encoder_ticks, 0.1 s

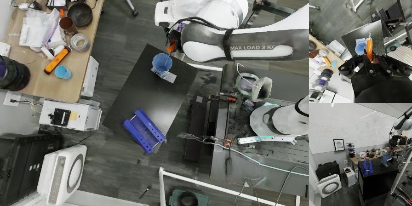R joints -2 2 -20 -129 6 133 -78, 503 -181 249, 5 5 -100, -79 61 -1, 19. Camera 513 133 906, 3 -12 -99, -98 -21 0
2030,2071,1825,581,2117,3561,1158,19

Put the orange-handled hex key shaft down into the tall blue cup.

2026,2135,1827,572,2154,3634,1121,0
